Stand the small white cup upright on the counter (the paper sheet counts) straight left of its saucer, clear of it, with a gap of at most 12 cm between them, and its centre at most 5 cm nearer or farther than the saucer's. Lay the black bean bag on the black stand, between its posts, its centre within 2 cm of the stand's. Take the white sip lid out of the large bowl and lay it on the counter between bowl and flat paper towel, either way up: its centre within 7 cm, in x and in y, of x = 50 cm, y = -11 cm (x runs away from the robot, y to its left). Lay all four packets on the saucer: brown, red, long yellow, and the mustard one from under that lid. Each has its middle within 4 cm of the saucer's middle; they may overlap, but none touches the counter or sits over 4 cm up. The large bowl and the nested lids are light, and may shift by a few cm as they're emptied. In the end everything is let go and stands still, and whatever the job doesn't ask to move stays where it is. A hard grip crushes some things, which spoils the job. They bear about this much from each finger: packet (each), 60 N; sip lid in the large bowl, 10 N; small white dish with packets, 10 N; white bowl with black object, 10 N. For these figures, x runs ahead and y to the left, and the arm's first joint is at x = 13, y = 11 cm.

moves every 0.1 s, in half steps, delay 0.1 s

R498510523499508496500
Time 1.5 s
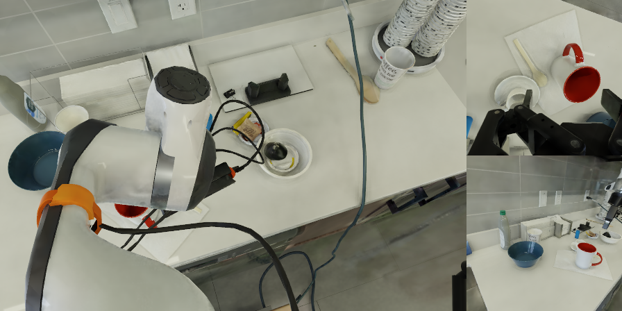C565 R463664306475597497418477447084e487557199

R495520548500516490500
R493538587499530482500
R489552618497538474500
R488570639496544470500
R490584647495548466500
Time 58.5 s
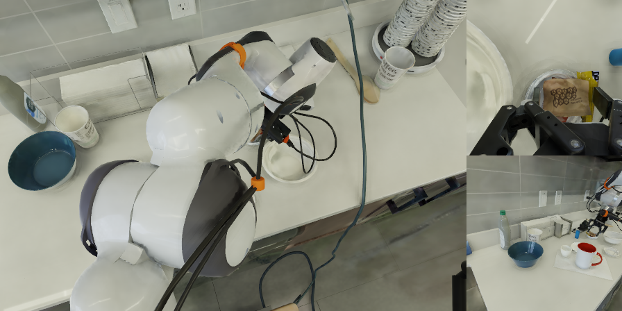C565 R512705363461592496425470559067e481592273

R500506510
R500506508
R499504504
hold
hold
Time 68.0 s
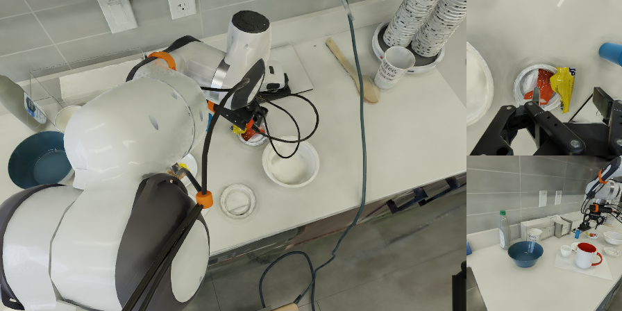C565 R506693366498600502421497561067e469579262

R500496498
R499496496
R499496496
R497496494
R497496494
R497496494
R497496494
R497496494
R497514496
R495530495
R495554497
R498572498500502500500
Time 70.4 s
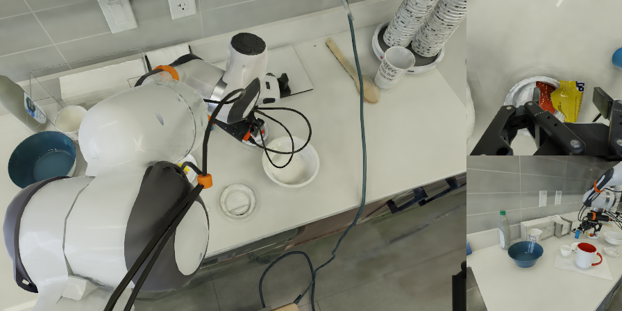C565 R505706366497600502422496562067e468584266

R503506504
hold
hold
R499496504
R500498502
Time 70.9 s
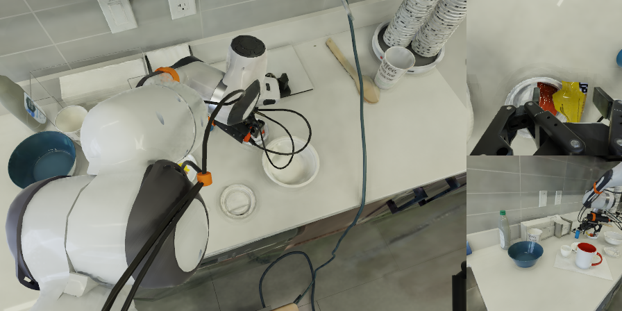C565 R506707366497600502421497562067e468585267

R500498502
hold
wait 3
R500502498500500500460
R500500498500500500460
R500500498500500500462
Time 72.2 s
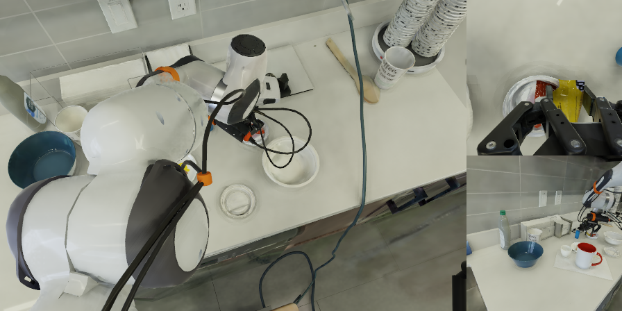C565 R506707366497600502421497562037e468584266

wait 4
R500480498
R500460498
R488426490
R476396480498498498490
R435406450
R401428420
R373460394496502499490
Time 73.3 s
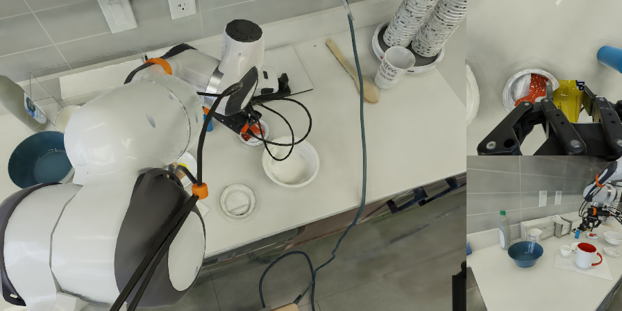C565 R500695366498600503420496560037e467579260

R364482378495502497490
R366490375
R370492377
R372490378500504498490
R375488380
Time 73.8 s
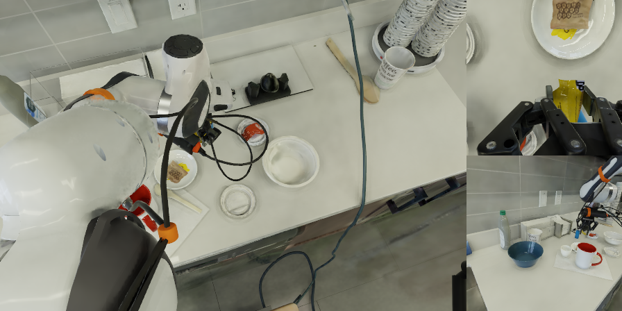C565 R473694348499600500419500559037e463569246

R389506391500502500490
R402526403
R440546432
R471560457
R493552477
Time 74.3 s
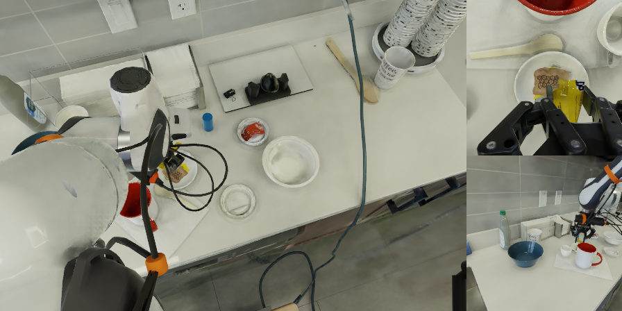C565 R455700332499600499419500559037e462565238

R502544489
R504528497
R504516499
R502506500
hold
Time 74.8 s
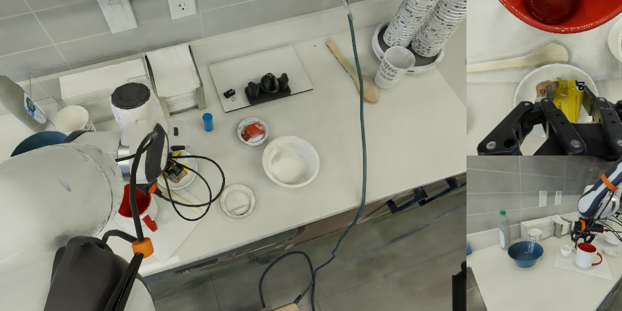C565 R455704332500600499420500560037e461566239

hold
hold
R500502500502500500515
R500502498500500500515
R500502498500500500515
R500500498500500500507
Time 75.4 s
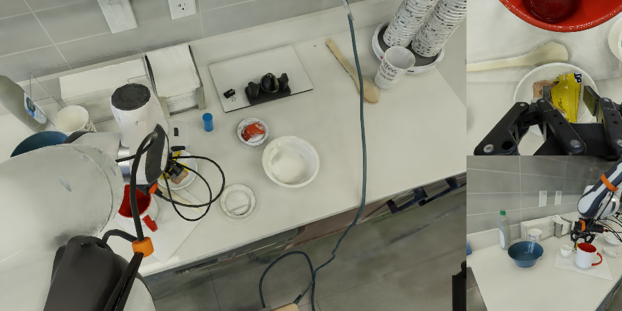C565 R455705332500600500420500560052e461566239

hold
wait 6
R500468500500504502500
R500438500500508502500
R534416516501516506500
R565404528502522508500
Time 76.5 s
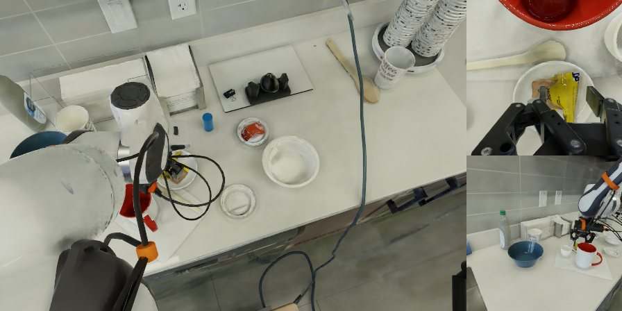C565 R456700333499600502421498562052e463565238

R605424547500526508500
R630452558498526509500
R642476568497526507500
R643494576497524507500
R642504582497524505500
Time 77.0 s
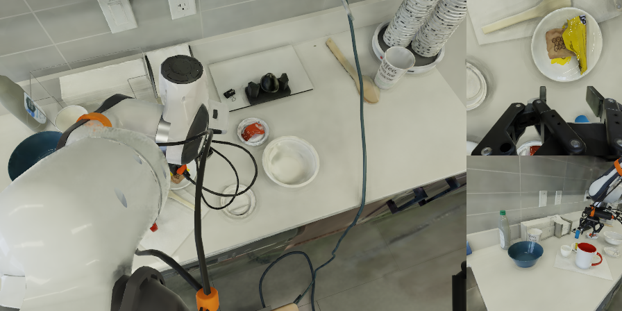C565 R482690344491599506435489575052e470565240

R640510589495522505500
R640512591495522505500
R639512595495520505500
R623514588495518505500
R610516582495516505500
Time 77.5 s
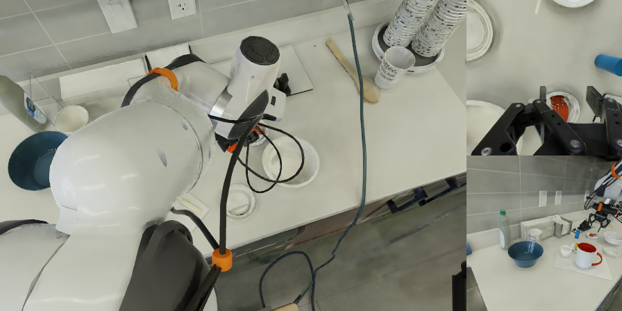C565 R509690357487599509449486585052e472572252

R572526565495512505500
R542534549496508503500
R515530534
R500520522
R496508519
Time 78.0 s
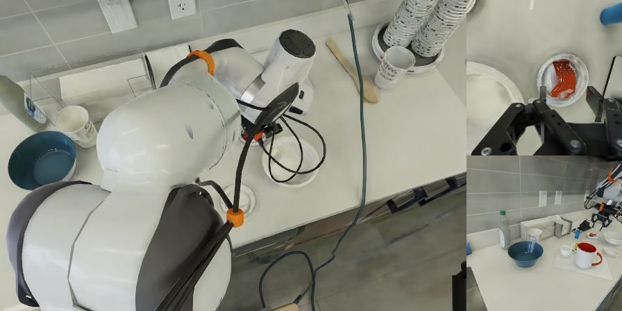C565 R517694363487599509453485587052e474578261

R495502515
R496500513
R498502509
R501502506
R502504502
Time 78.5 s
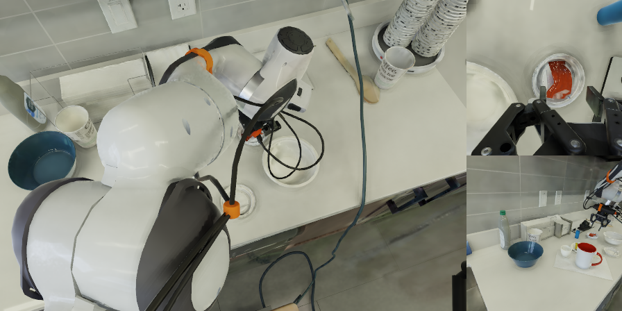C565 R517694364486599508453486587052e474579262

hold
hold
hold
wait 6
R496516501500500500491
R493532503500500500491
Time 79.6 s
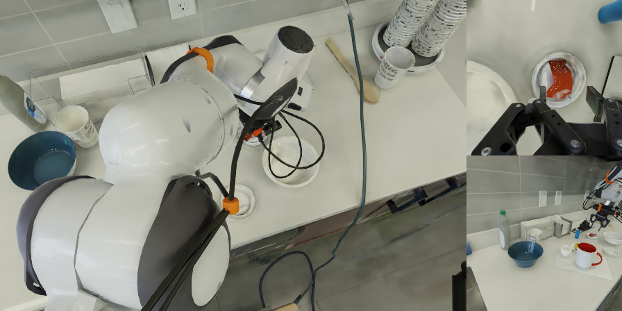C565 R517695365486599508453486587046e474581264

R489556504500500500494
R489574506
R496572509
R500564510
R504546509
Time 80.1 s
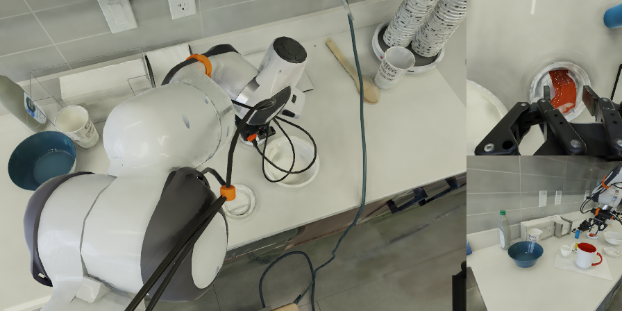C565 R514704364485599506454487588043e473584266

R506530511504496497500
R507518513504496497500
R507510513504496497500
R506508511504496497500
R506506511504496497500
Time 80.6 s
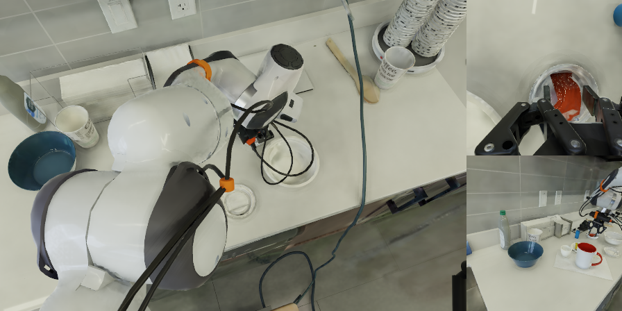C565 R514707365485599506454487588043e473586268

R506508509504496497500
R506508509
R505508507
R503506506
R503504504
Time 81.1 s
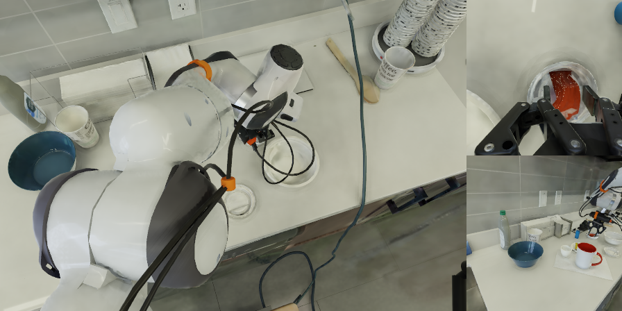C565 R514708365486599507452487587043e473586269

hold
hold
hold
hold
R500500500500500500474
R500500500500500500474
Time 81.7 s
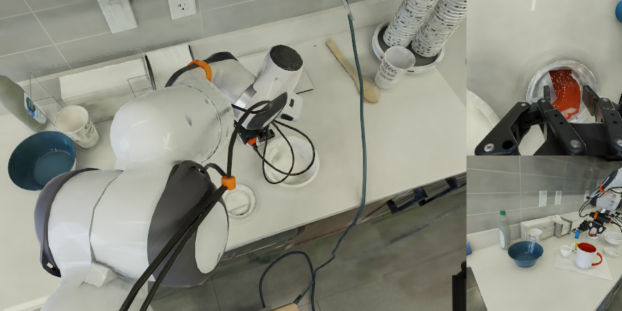C565 R515708366486599508452487587038e473586269

R500500498500500500478
R498500498500500500483
R498500498500500500483
R498500498500500500484
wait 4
R500480498
R500460498498500500490
R490424492494500503490
R483392485491500504490
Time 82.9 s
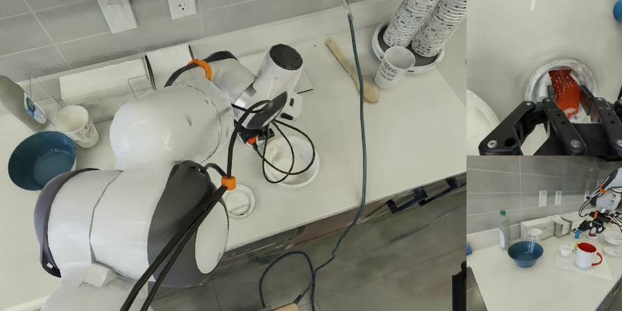C565 R514706367486599508452486586034e473585267

R443396456487500505490
R405414433485502505490
R373446411483502505490
R357472394483502505490
R355486384480502504490
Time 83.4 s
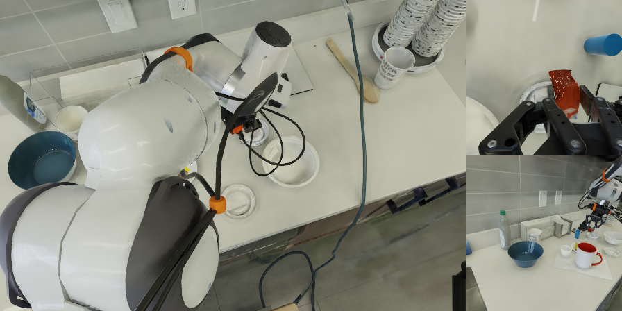C565 R495694359482598501450490586034e469576258

R360488381482504503490
R367488383484504503490
R369486385486504503490
R384500394488504502490
R396516404488504502490
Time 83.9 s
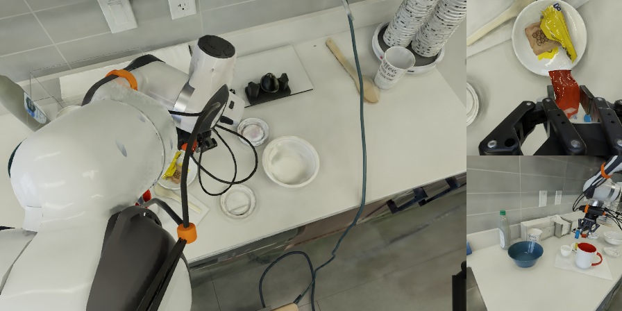C565 R468695343479597492450496586034e465570249

R435536429490504502490
R470552451492504502490
R494546471494504501490
R505538485494504501490
R507524493
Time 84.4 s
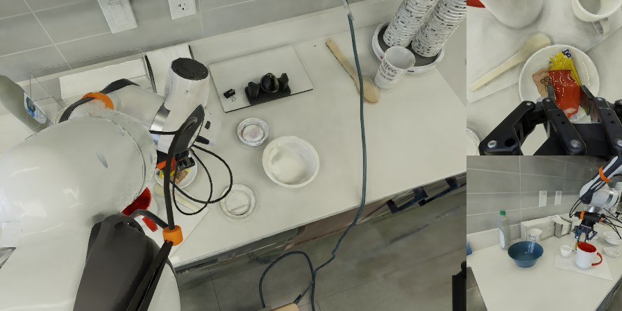C565 R462702336478597488450500587034e464569246

R506512497
R504504499
hold
hold
hold
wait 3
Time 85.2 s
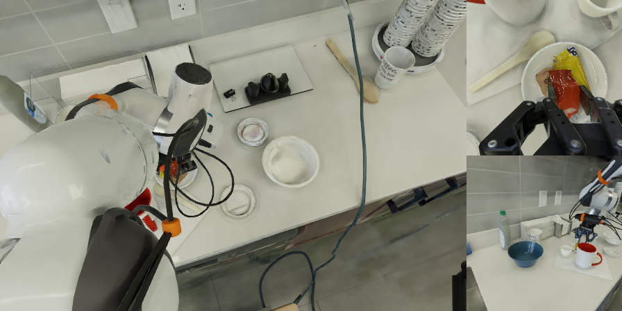C565 R462704335477597487451500587033e463570248

R498500500500500500519
R498500500500500500519
R500500500500500500518
R500500500500500500510
hold
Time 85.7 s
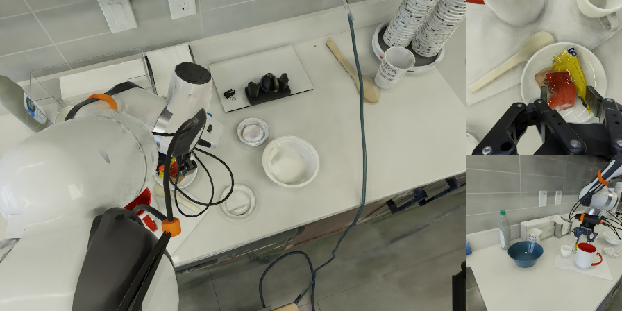C565 R462704336477597487451500587052e463570248

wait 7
R500476500502500498500
R500452500501498496500
R510426500503498493500
R518406497502498491500
R549414499502500491500
